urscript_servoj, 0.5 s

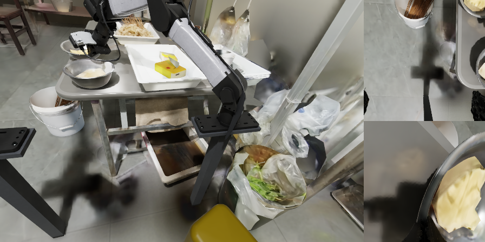R joints 40 151 132 -33 -10 -84, 481 127 40, 35 51 -79, 69 43 59, 3. L joints 13 77 98 -85 6 10, 271 358 312, 45 0 -90, 2 -100 1, 94. Camera -334 -31 342, 71 -28 -64, -26 -96 13
servoj([0.6912, 2.6438, 2.3036, -0.5775, -0.1702, -1.4608]) # right
rq_move(247) # right
servoj([0.2240, 1.3443, 1.7066, -1.4766, 0.0996, 0.1689]) # left
rq_move(0) # left

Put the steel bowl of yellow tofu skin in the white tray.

servoj([0.6914, 2.5457, 2.3535, -0.6179, -0.1676, -1.4543]) # right
rq_move(254) # right
